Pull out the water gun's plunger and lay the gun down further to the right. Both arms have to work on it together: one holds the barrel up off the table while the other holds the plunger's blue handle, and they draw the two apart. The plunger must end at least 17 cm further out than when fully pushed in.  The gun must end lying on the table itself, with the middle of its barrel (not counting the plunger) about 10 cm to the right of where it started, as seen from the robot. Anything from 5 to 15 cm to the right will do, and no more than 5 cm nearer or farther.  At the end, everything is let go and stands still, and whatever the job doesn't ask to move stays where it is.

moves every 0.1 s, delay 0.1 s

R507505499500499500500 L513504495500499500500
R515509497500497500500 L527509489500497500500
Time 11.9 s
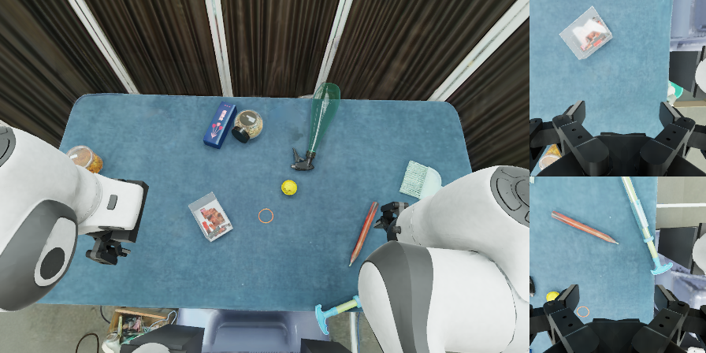C569 R561645267498600497493497400085e552558151 L437645278502600497492497400085e428559161

R516510497 L528509489500497500500
R522515496500496499500 L537513484500496500500
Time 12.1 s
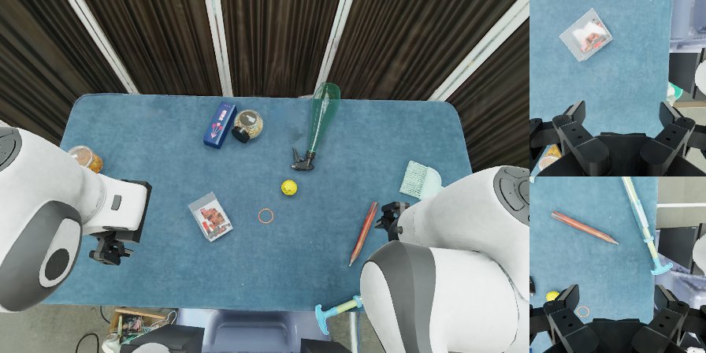C569 R561645267498600497493497400085e553558151 L440646277502600497493497400085e428559161

R526518495500495499500 L541515482501495500500
R528521494500495498500 L545517479502494500500
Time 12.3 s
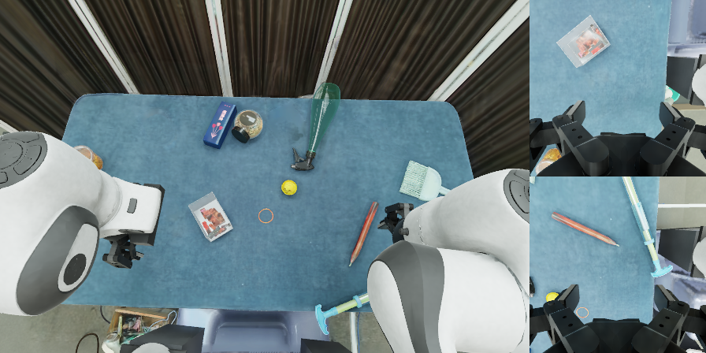C569 R564646267497600498495498400085e553558151 L444647276501600496494496400085e428559161

R523518495500496498500 L535514482502495500500
R523519495500496498500 L534515481502495499500
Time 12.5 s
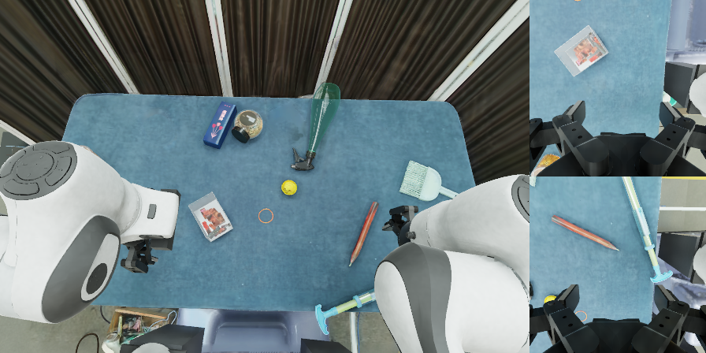C569 R567648266497600498497498400085e553558151 L451649273501600496496496400085e428560161

R524520495499495498500 L536515481502495499500
R528522495499494498500 L541517480502494499500
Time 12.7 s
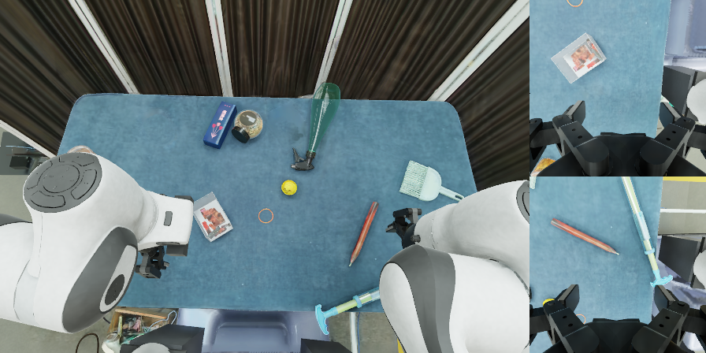C569 R569650265497600499498499400085e553558151 L455650271501600496497496400085e428560160

R523519496499495499500 L532514483502495499500
R524520496499495499500 L533515482502495500500
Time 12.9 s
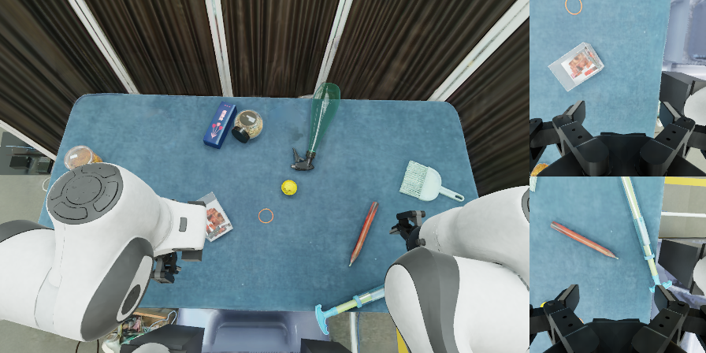C569 R572652265498600499500499400085e553558151 L461652269501600497499497400085e427560159

R525521496499495498500 L535515481502495499500
R528523496499495498500 L541517479501494499500
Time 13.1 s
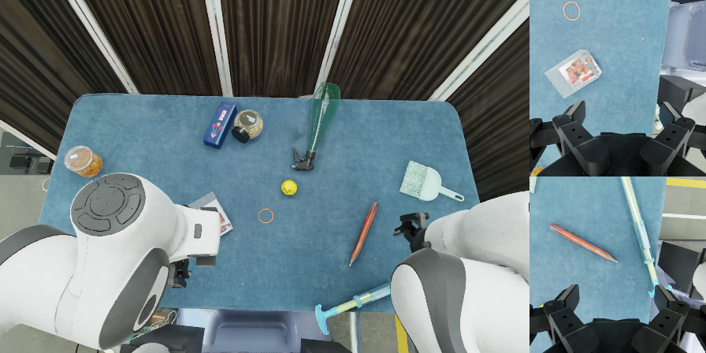C569 R575653264497600499502499400085e553558151 L466654267501600497501497400085e427560159

R523520496499496498500 L532515483501495499500
R523521496498495499500 L533516483501495500500
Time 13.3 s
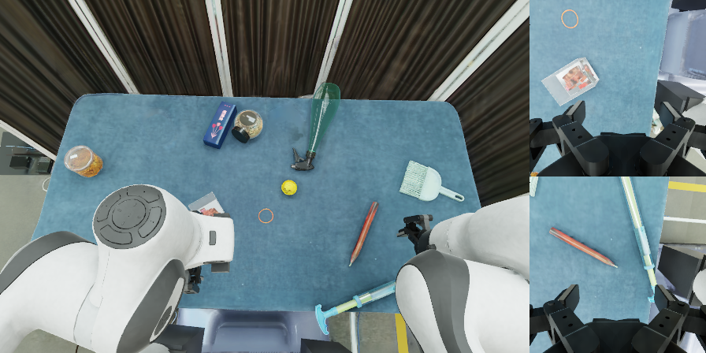C569 R578656264498600500504500400085e554558152 L471655265501600498503498400085e427561159

R524521495498495498500 L535518483501495500500
R527523495499494498500 L541520482500494500500
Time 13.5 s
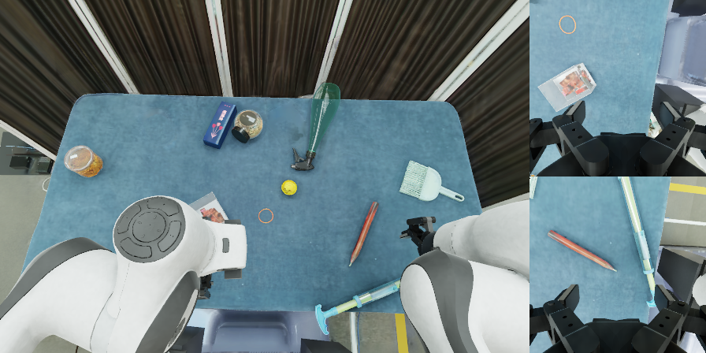C569 R580657264498600500505500400085e554557153 L476656263501600499505499400085e427561158

R523521496499495498500 L533519485500495500500
R523522495498495499500 L535521485499495500500
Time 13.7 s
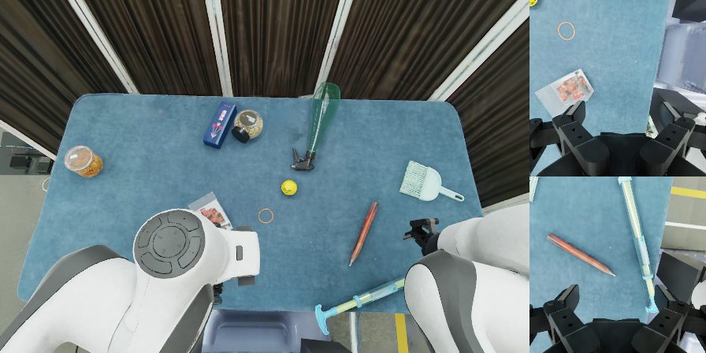C569 R584659263498600500507500400085e554557154 L481658260500600500507500400085e427561158

R524522495498495499500 L538522485498495499500
R527524494498495499500 L544525483498494499500
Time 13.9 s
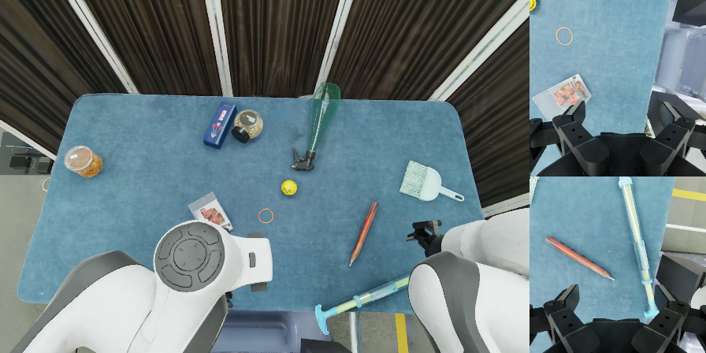C569 R586661263498600500509500400085e555556155 L485659259500600501508501400085e427561159

R523521495498496498500 L536521486497496499500
R523522494498495498500 L539521485497496500500
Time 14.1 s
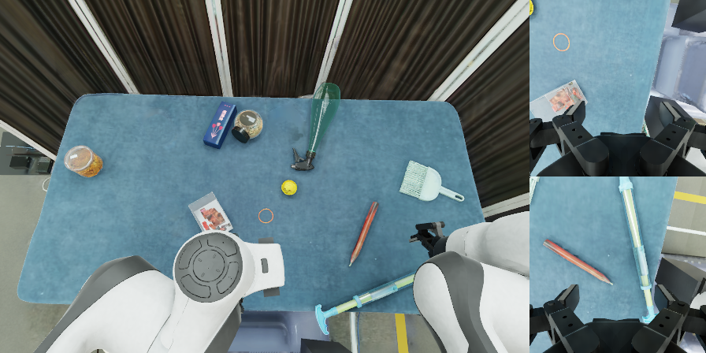C569 R589663262498600500511500401085e555556157 L490662256500600501511501401085e428560160

R523523495499495498500 L542520485497495499500
R526525494499494498500 L548521483497494499500
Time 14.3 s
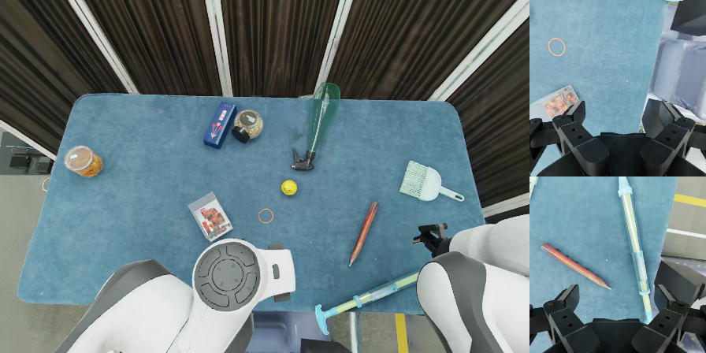C569 R592665262498600500512500401085e556555158 L494664254500600501512501401085e429559162

R521521494499495499500 L540518485497495499500
R522522493498495499500 L541520484497495499500
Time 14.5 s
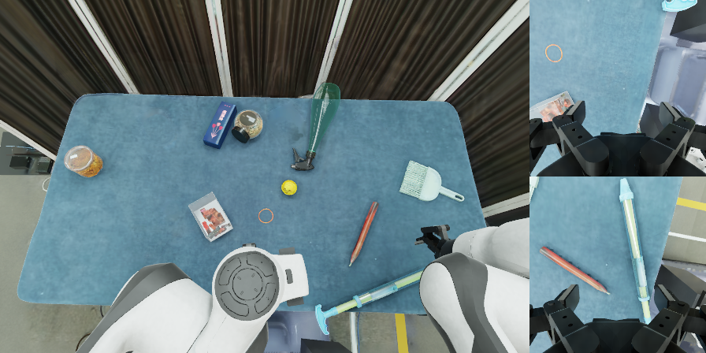C569 R594667262498600501514501401085e556555160 L500666252500600502514502401085e431558164

R523523494498495499500 L543521484497495499500
R525525494498494498500 L548523482497494499500
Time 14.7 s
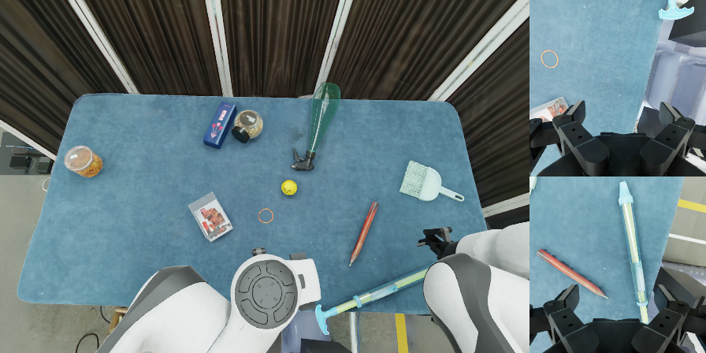C569 R597669261498600501516501401085e557554162 L504668251500600502516502401085e432557167

R521522494498495498500 L540519484496495499500
R521524493498495498500 L541520484496495499500
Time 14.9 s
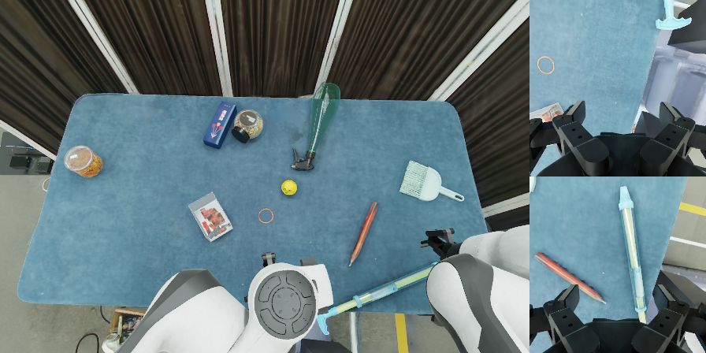C569 R600672261498600501518501402085e558554164 L510670248500600503518503402085e434556170

R522525493498495498500 L542521485496495499500
R525526493498494498500 L546524485497494499500
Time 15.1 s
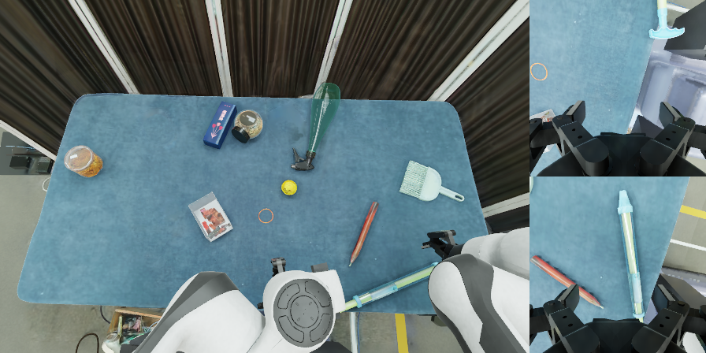C569 R602674260499600501520501402085e559553166 L515672246500600502519502402085e437555173

R521523493498495499500 L536521489497495500500
R521524493498495499500 L537522489496496500500
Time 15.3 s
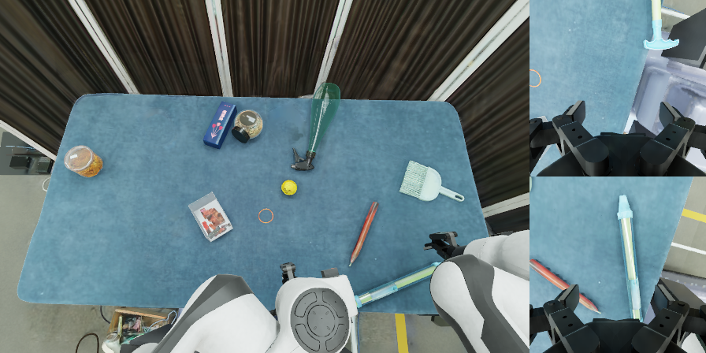C569 R605676260499600501522501402085e560553168 L520674243501600503522502402085e439554176

R522525493498495499500 L539523489496495500500
R524526494498494498500 L544526488497495500500
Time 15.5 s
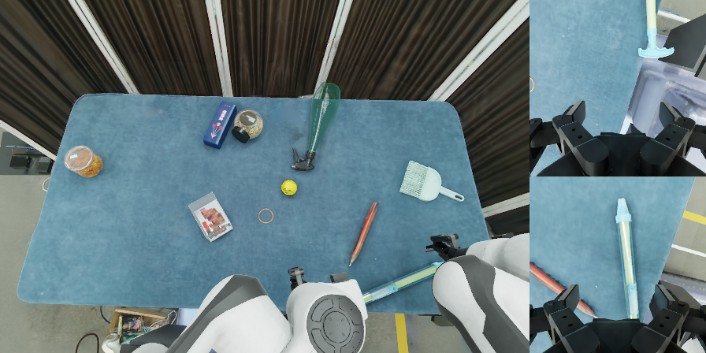C569 R607679259498600501523502403085e561552171 L525676242501600502523502403085e442553181

R520522494498495498500 L537522489497496500500
R519524495498495498500 L539524486495496499500
